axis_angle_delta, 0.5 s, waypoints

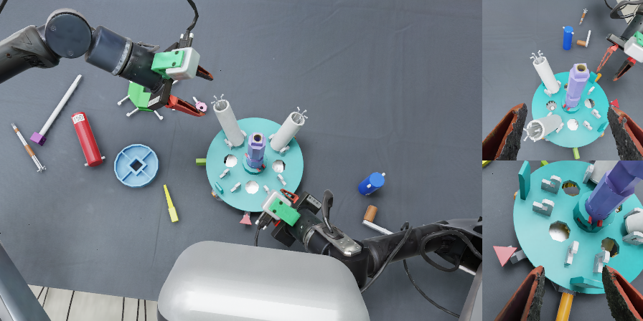R 318 -40 129, 52 49 -69, 81 -53 24, 41. L 459 123 326, -8 -80 -59, -100 9 1, 59. Camera 159 23 1027, 26 3 -96, 10 -99 0

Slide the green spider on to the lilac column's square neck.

right position: -1.8 3.5 1.6; rotation: -0.10 -0.89 0.44 33.2; gripper: 4.2
left position: 0.1 0.2 0.1; gripper: 6.0
